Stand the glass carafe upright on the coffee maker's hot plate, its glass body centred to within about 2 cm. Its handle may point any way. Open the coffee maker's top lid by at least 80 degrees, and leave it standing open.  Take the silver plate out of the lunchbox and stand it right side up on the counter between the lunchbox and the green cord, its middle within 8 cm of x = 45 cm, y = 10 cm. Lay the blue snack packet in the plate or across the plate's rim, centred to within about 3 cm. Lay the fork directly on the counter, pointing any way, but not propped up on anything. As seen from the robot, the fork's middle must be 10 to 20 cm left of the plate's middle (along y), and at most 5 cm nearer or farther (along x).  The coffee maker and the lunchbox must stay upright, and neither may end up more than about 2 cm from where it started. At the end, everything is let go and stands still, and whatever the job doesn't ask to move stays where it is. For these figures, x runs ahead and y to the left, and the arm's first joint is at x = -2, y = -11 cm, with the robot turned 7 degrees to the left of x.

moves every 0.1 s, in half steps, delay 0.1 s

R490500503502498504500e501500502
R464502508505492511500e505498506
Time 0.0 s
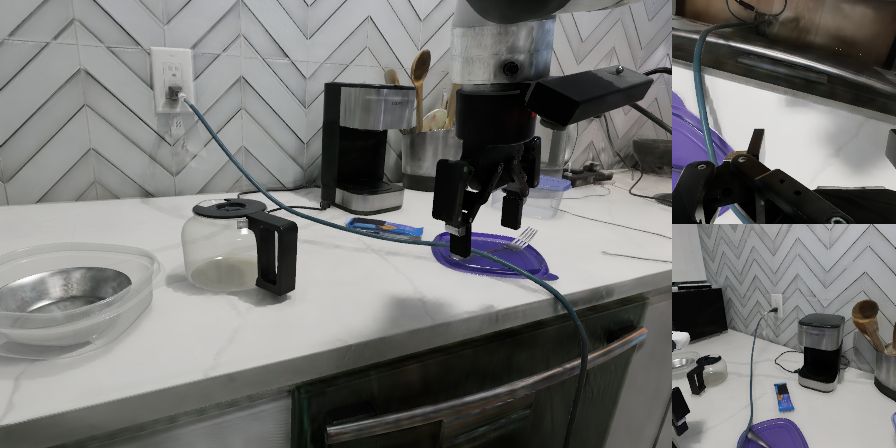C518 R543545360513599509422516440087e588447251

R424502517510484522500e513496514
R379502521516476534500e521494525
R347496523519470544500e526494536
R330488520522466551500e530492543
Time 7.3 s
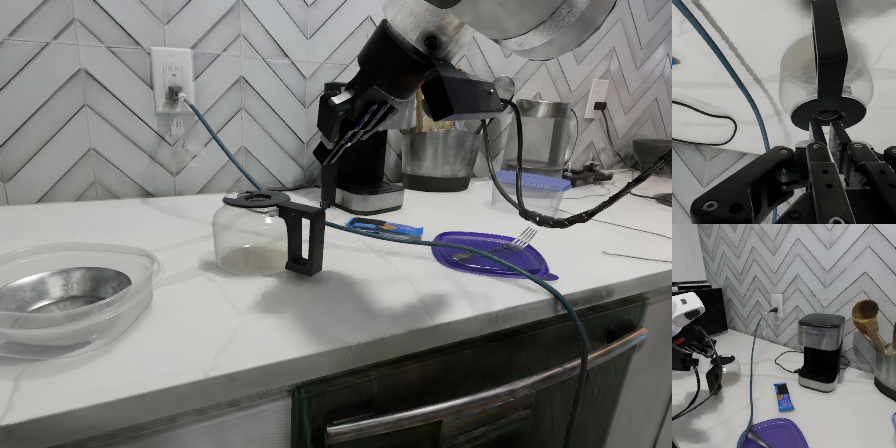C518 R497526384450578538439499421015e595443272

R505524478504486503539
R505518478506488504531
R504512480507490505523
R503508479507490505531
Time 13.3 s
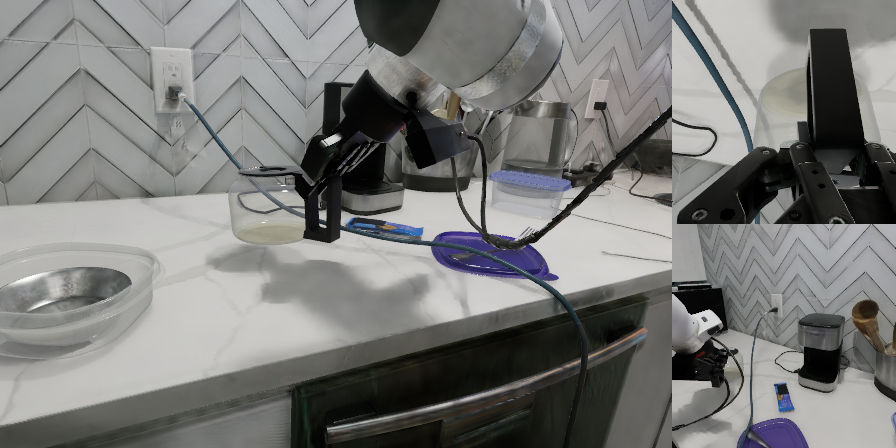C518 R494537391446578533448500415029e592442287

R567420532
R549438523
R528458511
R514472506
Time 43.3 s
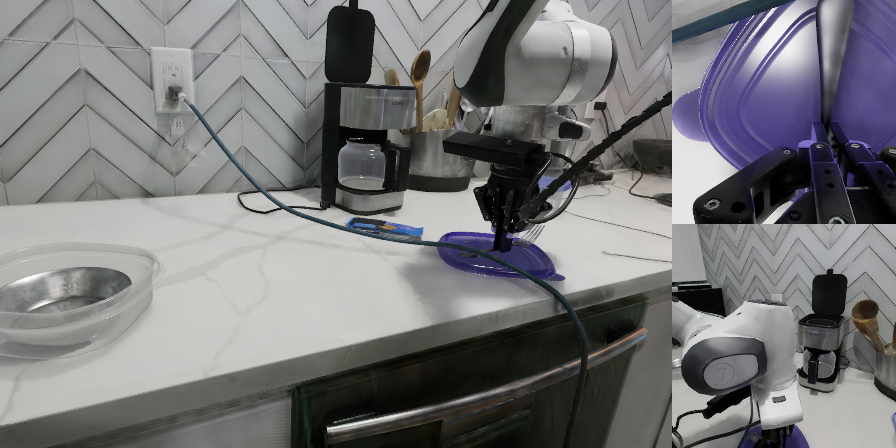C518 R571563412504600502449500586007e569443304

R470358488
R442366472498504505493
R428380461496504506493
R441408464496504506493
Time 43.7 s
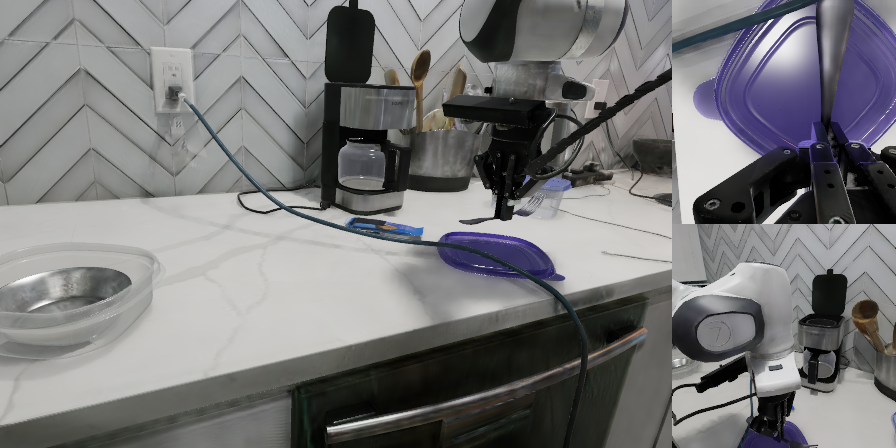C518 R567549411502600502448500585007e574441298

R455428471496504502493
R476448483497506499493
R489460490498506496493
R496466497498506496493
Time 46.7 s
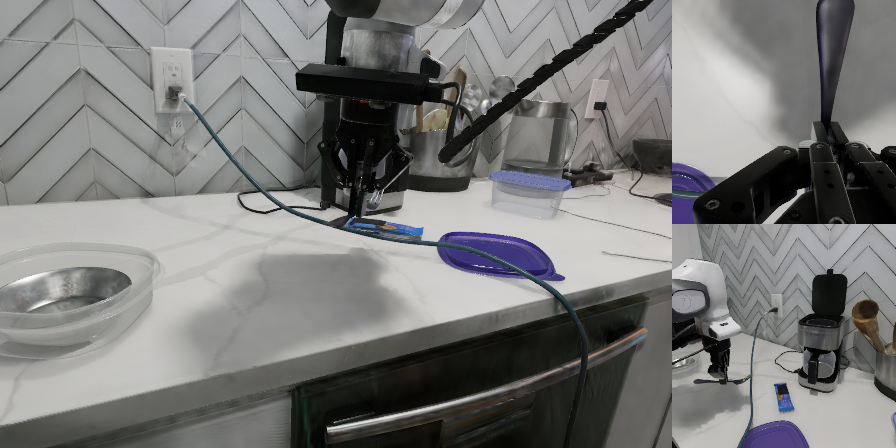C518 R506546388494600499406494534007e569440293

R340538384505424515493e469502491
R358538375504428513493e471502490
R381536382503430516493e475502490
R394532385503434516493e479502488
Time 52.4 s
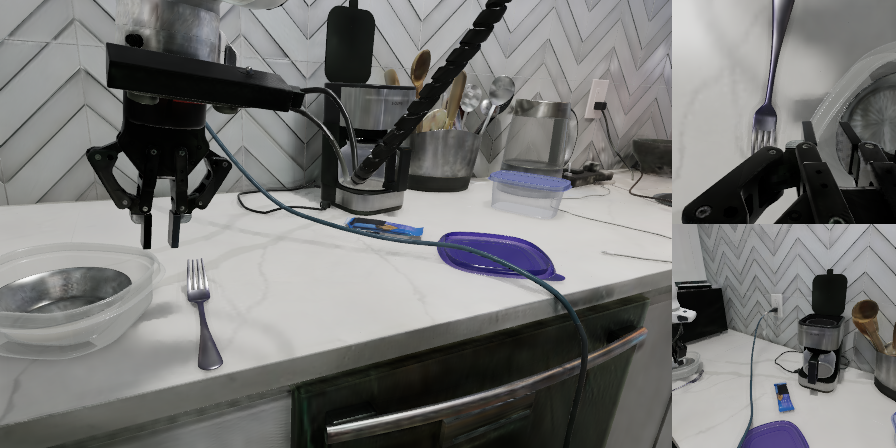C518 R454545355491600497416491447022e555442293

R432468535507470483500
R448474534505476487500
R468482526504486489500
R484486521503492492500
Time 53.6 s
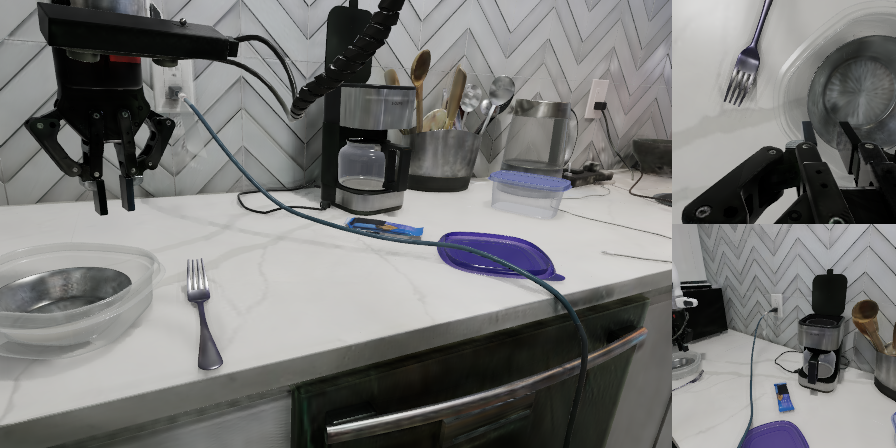C518 R443538359500600500426500433022e544447299

hold
hold
hold
hold
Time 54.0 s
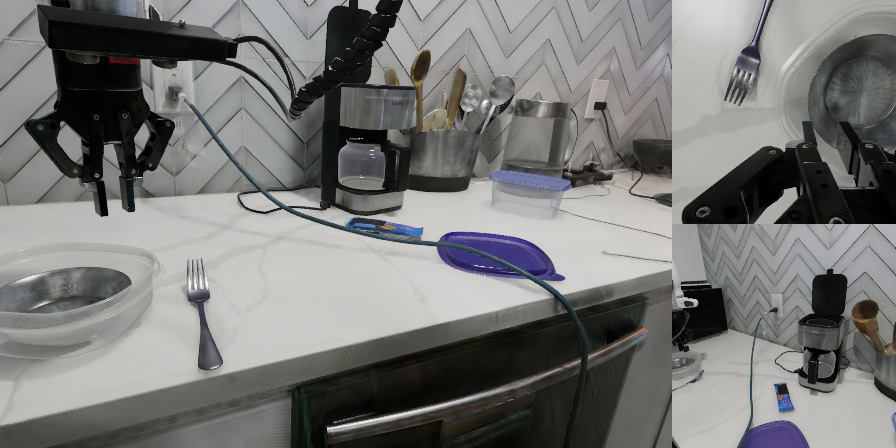C518 R443539360501600500426500433022e543447299

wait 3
R501516497
R503532496500502500500
R505562496
R505588496501504502500
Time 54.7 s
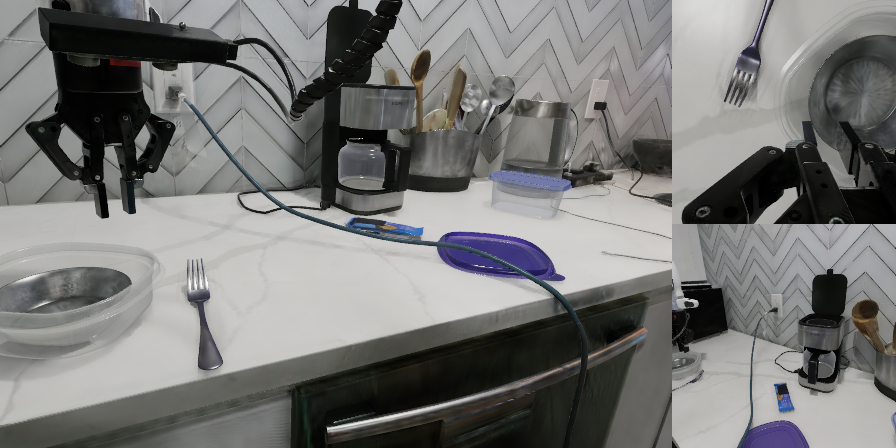C518 R443540359501600499426501433022e543447300

R503578496502504504500
R501578497502504504500
R501574497502506504500
R499566498503506505500
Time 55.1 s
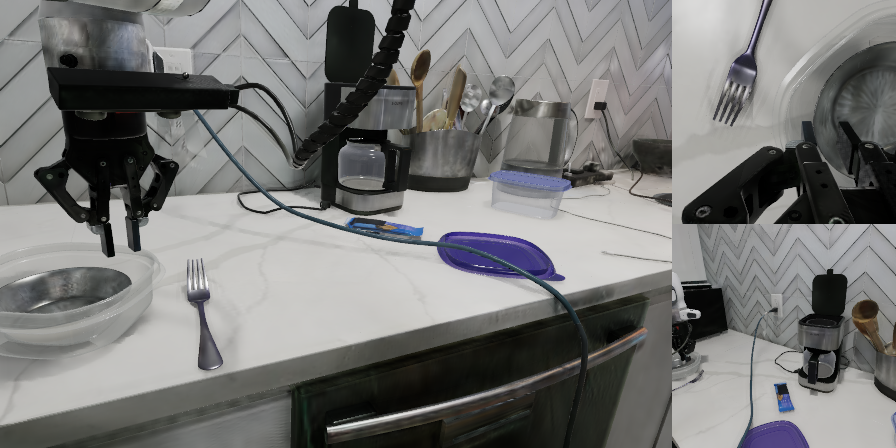C518 R444551359502600499426501433022e541449301

R499560498503506505500
R499550498502506504500
R501540497502506504500
R500526500504506503500
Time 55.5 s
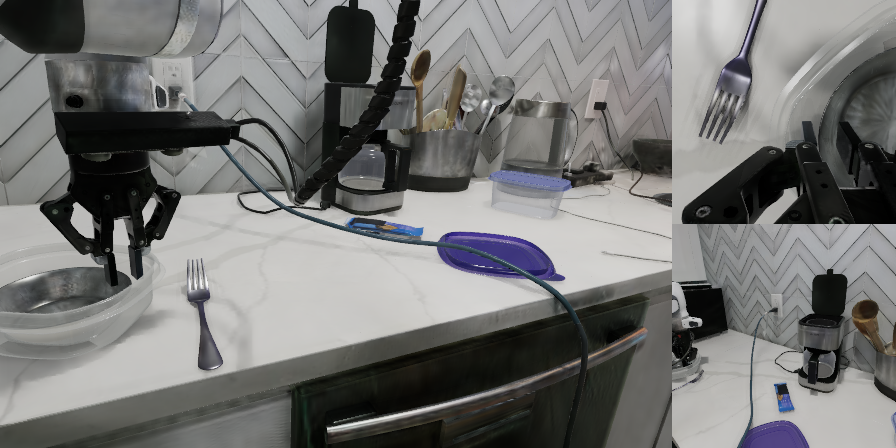C518 R444559359502600498426500433022e539450303

R500516500504506505500
R500510500504506505500
R499508498504506505500
R501508497504506505500
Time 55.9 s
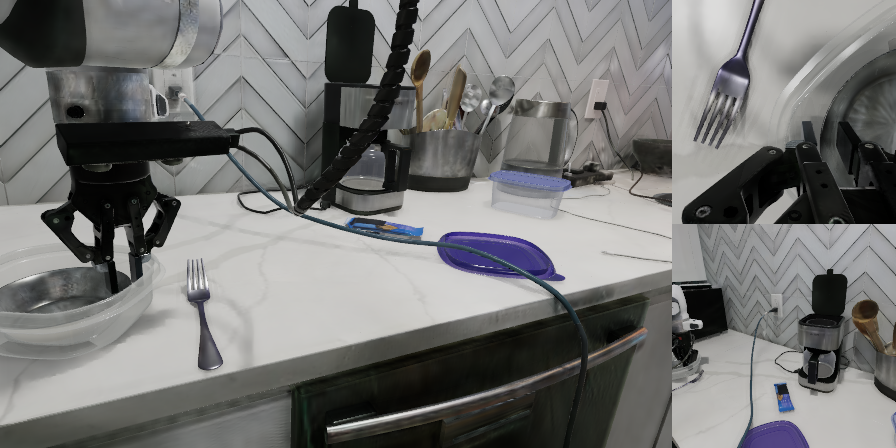C518 R443561359502600499426500433022e538450303

R501508497504504503500
R505506496502504504478
R505502496501502502478
R505498496501502502480
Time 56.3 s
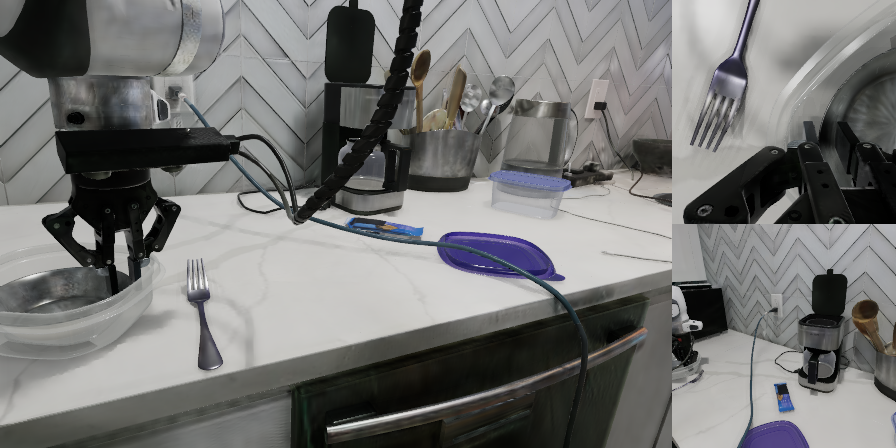C518 R443562359500600500425500434018e538450303

R507502497500502500485
R507506497499500498485
R505506497499500498485
R505506497
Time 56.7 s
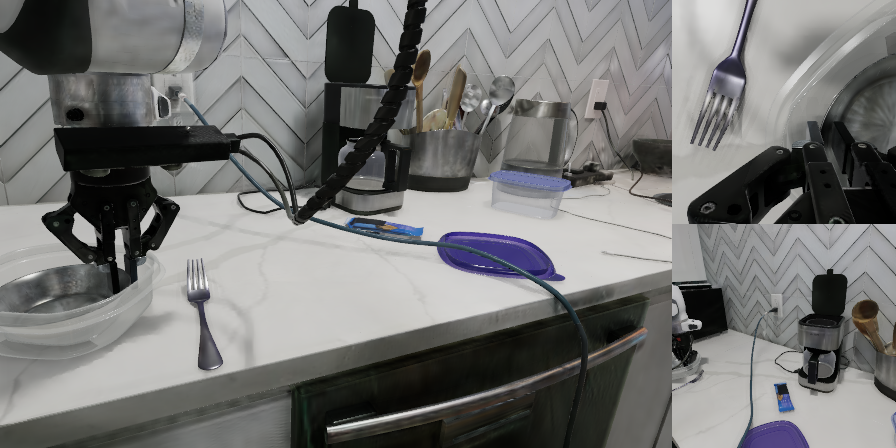C518 R443561359499600500424500435015e539450302

R505506497
R505504497
R505504497
R505486497
R505466497
R505432497496500502490
R504400498494500505490
R499380498484500517490
R496370500474498528489
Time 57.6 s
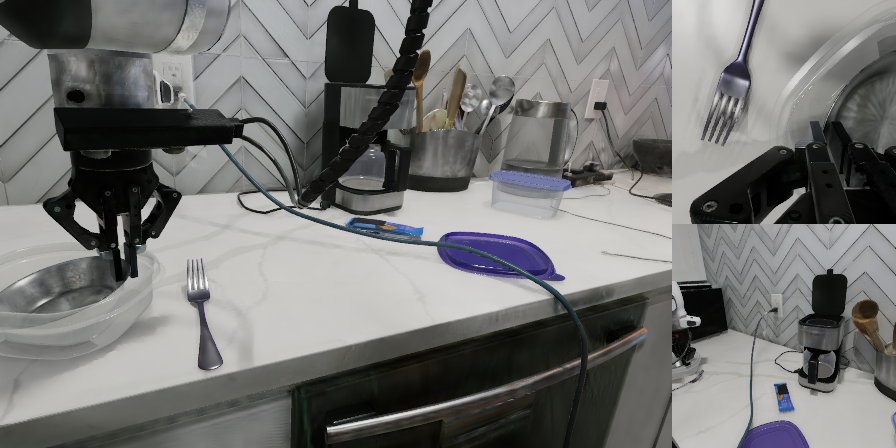C518 R444555358498600499424498435009e542448301

R498374505467496538492
R501380511464496542500
R511398513465496543500
R518412509465494543500
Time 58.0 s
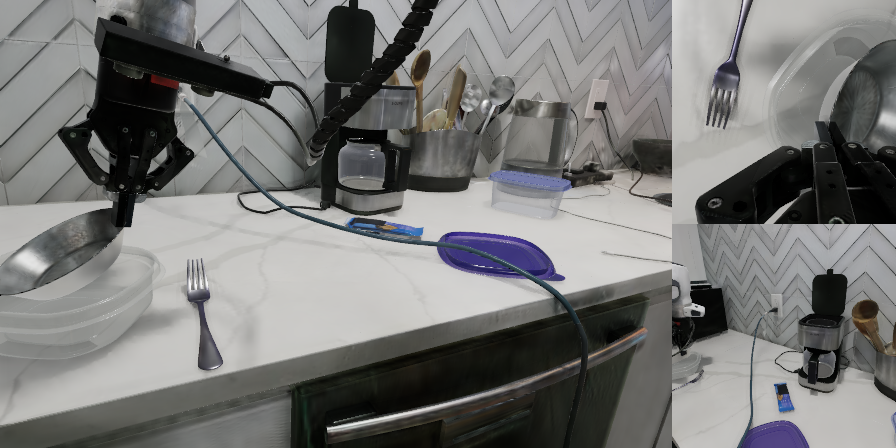C518 R445540358482597484425476439003e549445299

R525426506467494542497
R529436504471494541497
R521444503477494535497
R513450500483494530497
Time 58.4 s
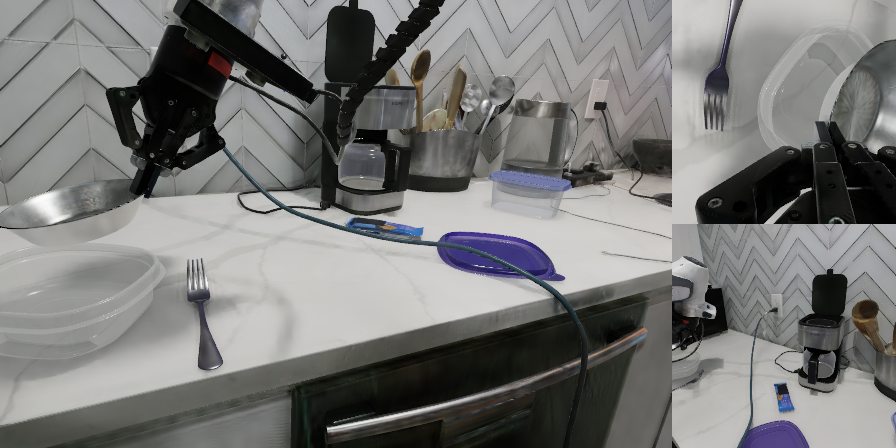C518 R450533360465588468431453445003e554443298

R501456497491494522497
R494460496496496515497
R488462497499496512497
R488462497500496509497
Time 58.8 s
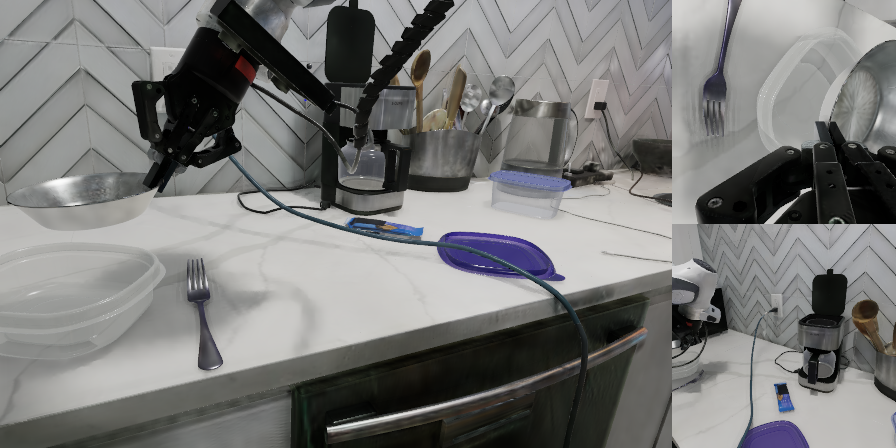C518 R453532360459584463435445448003e556443298

R486464498500496509497
R486464498500496509497
R488468499500496509497
R490476503501496506497
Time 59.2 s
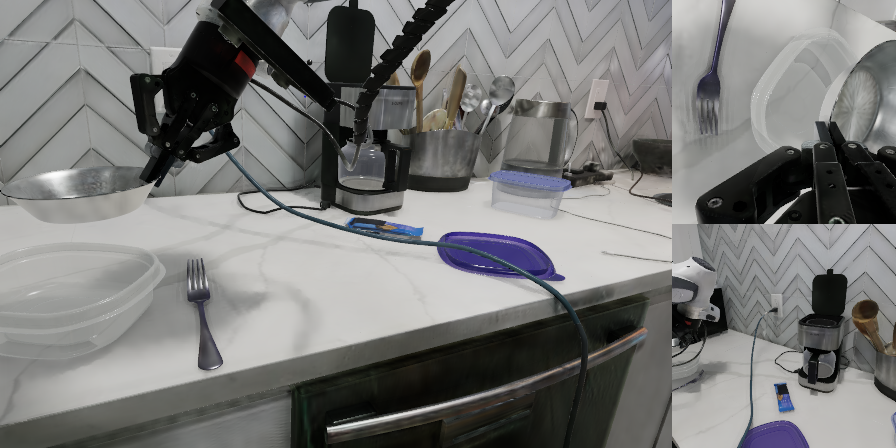C518 R452530360458583463436444447003e557443297

R494486505
R495496507
R496502506
R498504505
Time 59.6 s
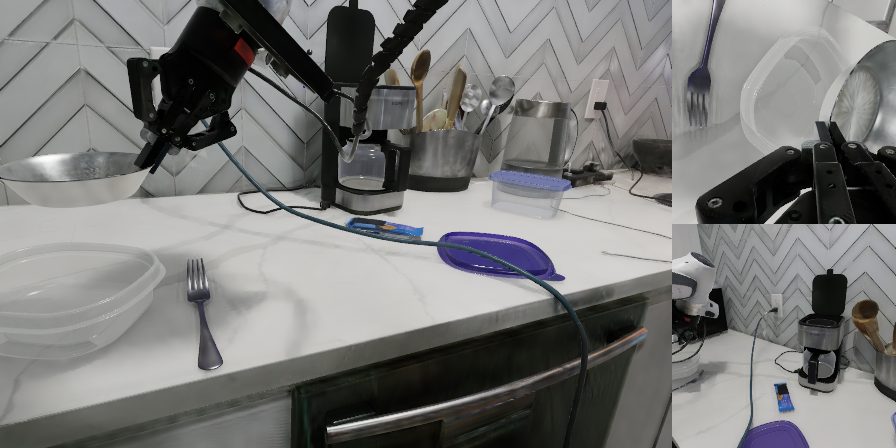C518 R452527359456582463438443446003e557442297

R497506504
R495506504
R495506503
R495504503
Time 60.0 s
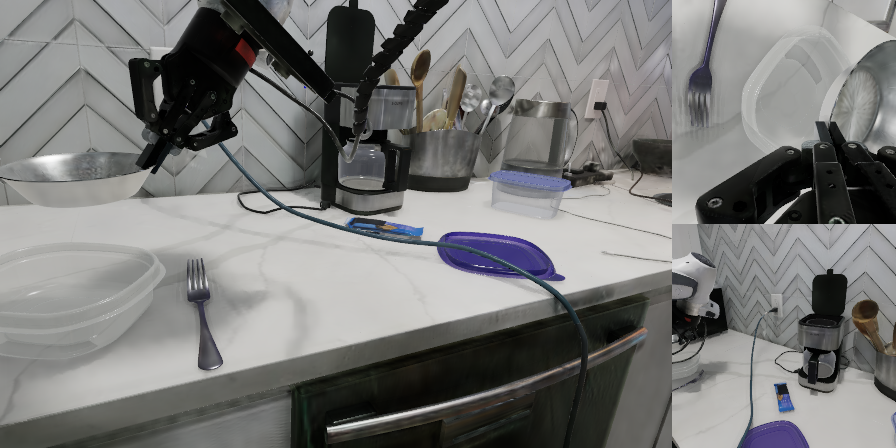C518 R452527360456582463438443446003e557442297

R496502502
hold
hold
hold
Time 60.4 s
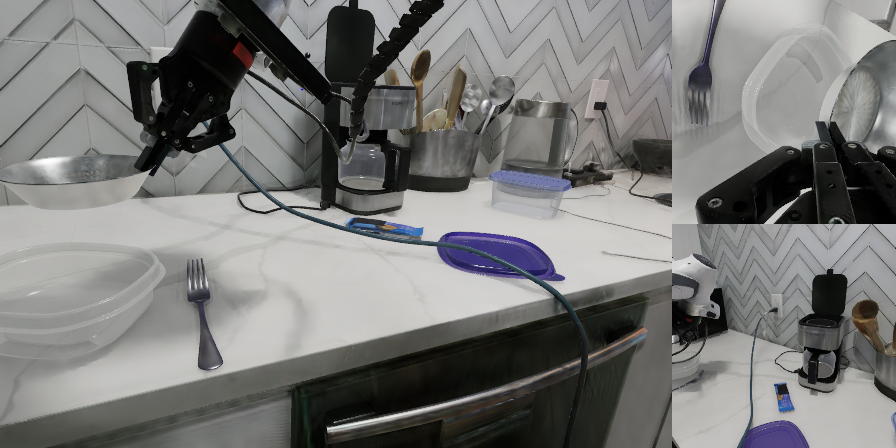C518 R451528360457582462438443446003e557443298

hold
R518502505
R532506511
R559512521
R579518526
R579520522
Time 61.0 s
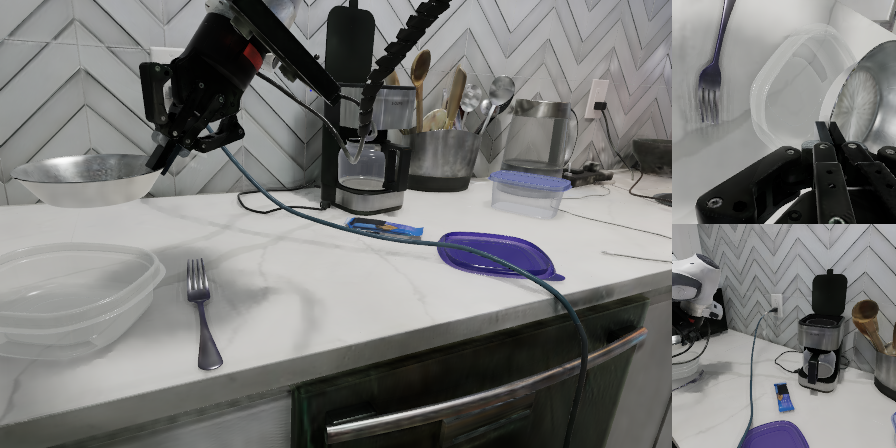C518 R454528363456582462439442446003e557443298

R587524520
R592526516
R598526515
R603532515
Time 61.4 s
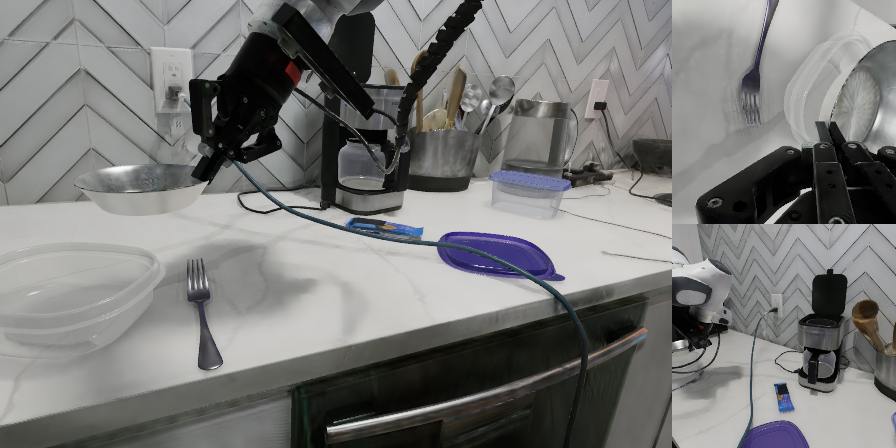C518 R465532369456581462439442447003e559443299

R604538514
R601544511501500497497
R598550510
R596554510
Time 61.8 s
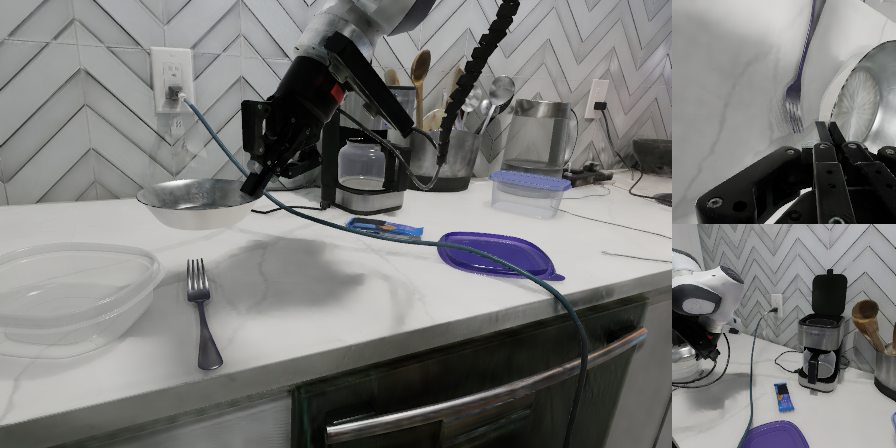C518 R477537374455581462439441447003e561442300

R592556511
R590560512502498499497
R587564514
R580562515
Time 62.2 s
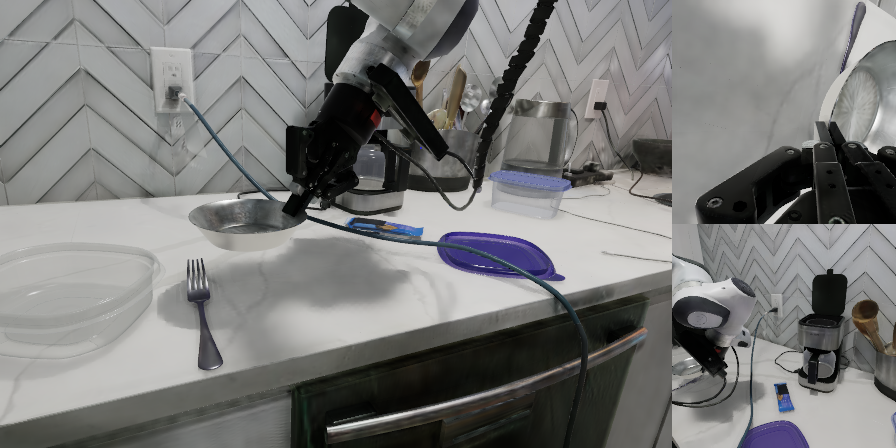C518 R489544377454580461439440448003e562443301

R560550509
R544548503
R531548500
R526548499
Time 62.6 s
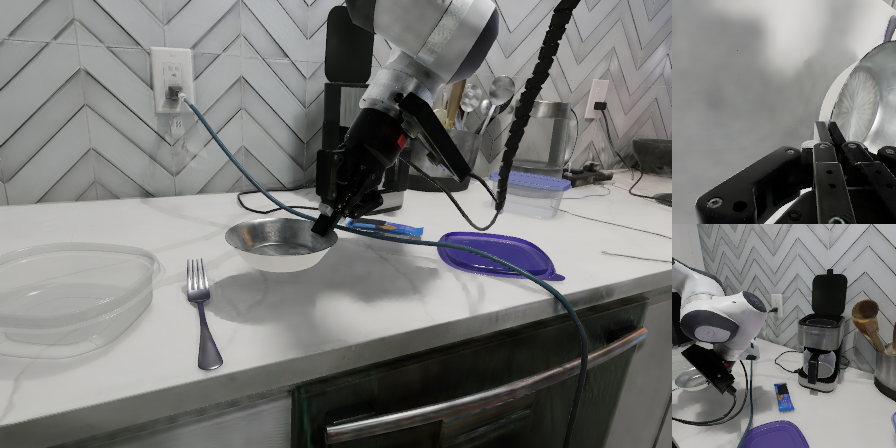C518 R497550379454580461440440448003e562443304

R525548501
R523542502
R519534502
R515528499
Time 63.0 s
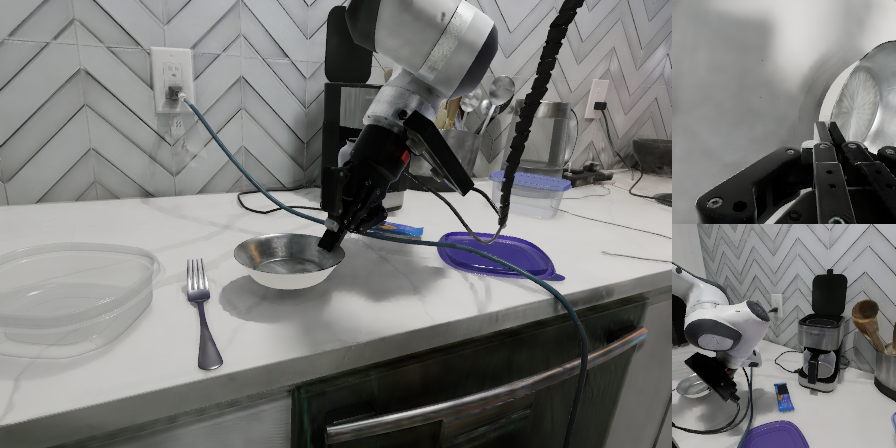C518 R500556380455580460440440447003e561444306

R513528498
R510528497
R510530497
R508528498
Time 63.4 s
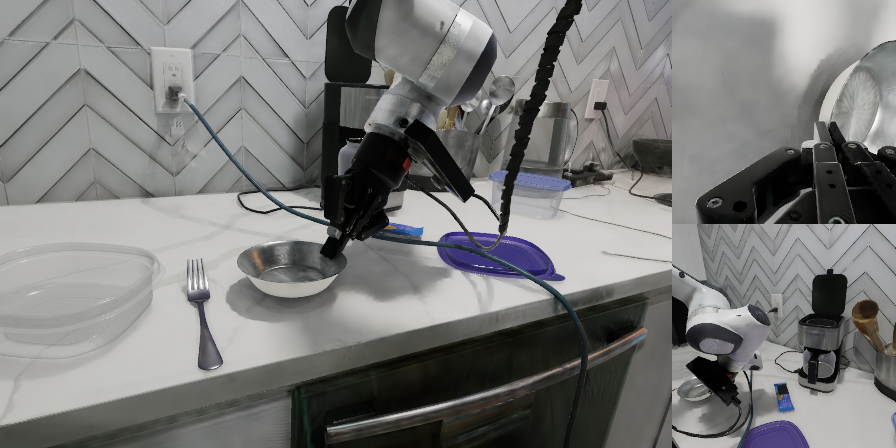C518 R500558380456580460440440447003e560445307

R508524498
R508518498
R507514497504502498515
R507512497504504498515
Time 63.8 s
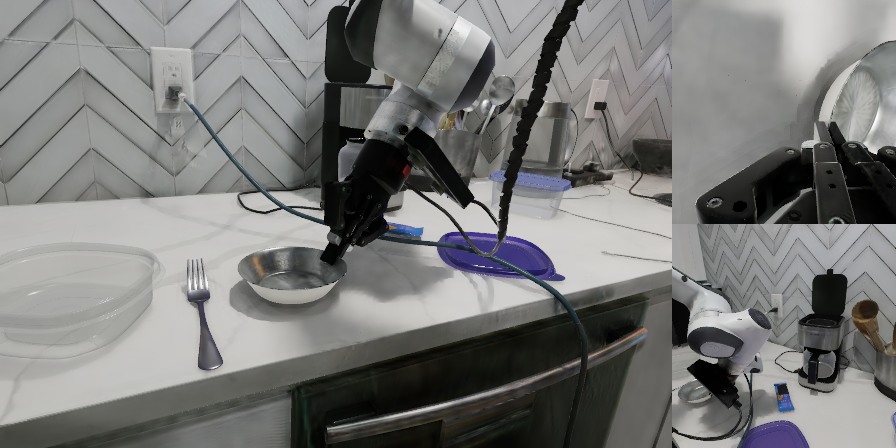C518 R500560380456580459440440447004e560445308

R507510497504504500514
R507510497502502499506
R506506495
R502500495
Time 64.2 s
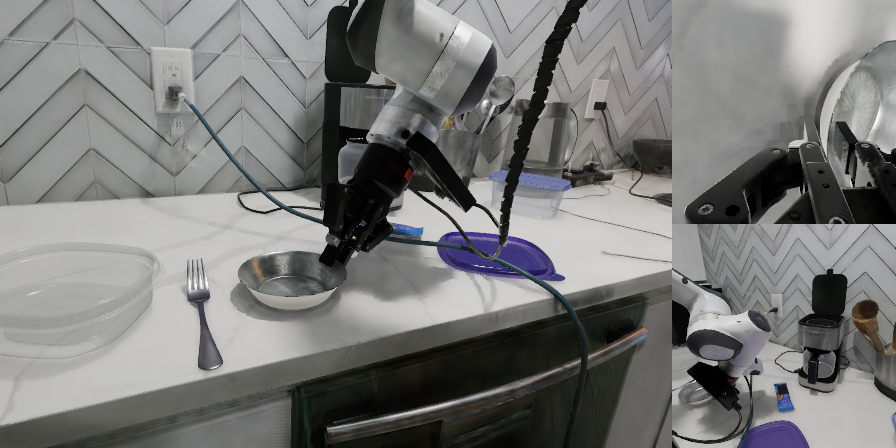C518 R501561380455580460439440448018e560445308

R498498496
R498496496
R499496498
R501496497
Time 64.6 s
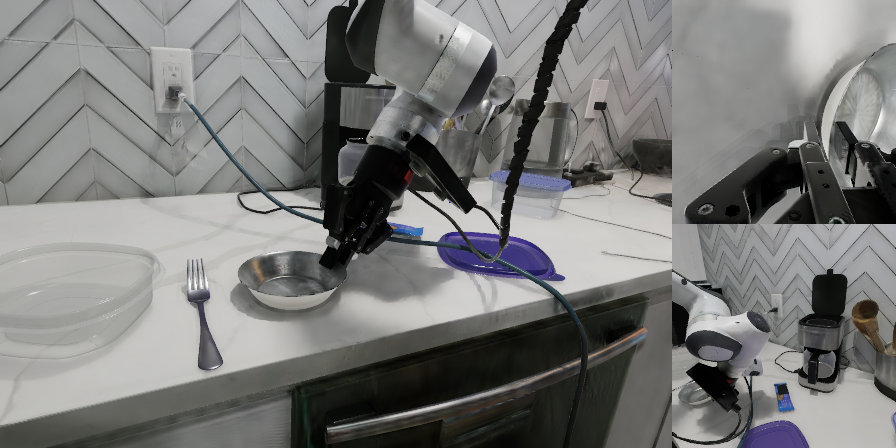C518 R501562380456581461439441447018e560445308

hold
hold
hold
hold
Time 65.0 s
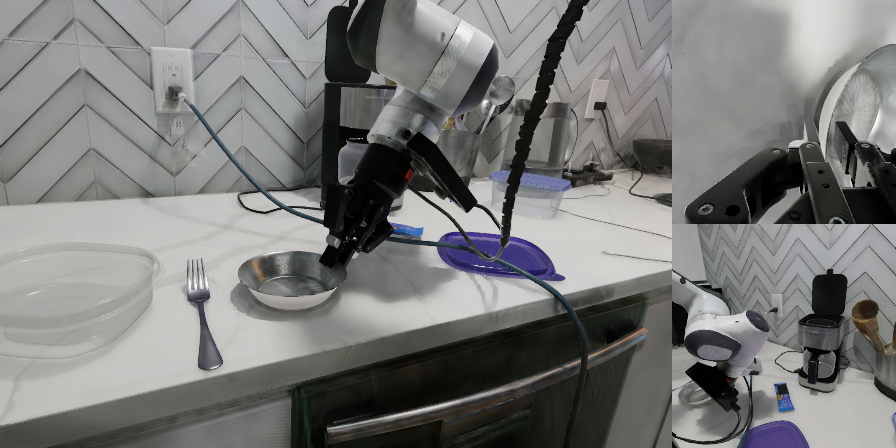C518 R501561380455581461439441447018e560445307

hold
R508486507
R516472515
R531446532504498498500
R545424547507494497500
R554414567517486494518
R559412581526480490518
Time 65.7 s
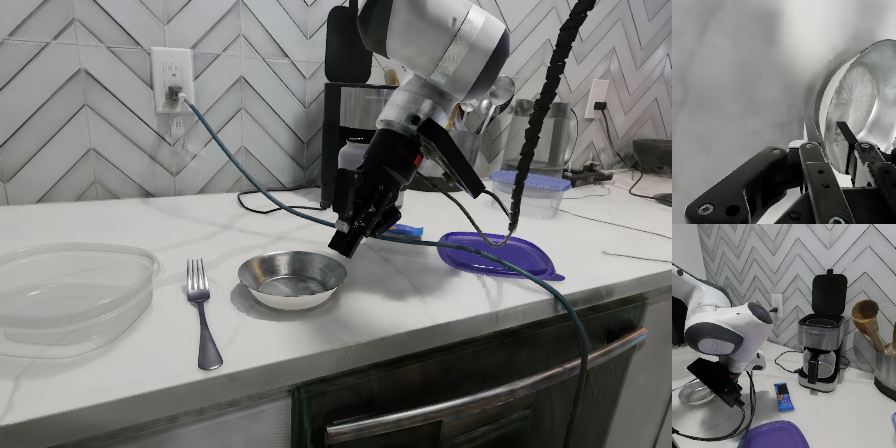C518 R505555384456582464439443444019e562444306

R558418588532476489531
R554424589536474487522
R553430592539474488528
R556434597541474489520
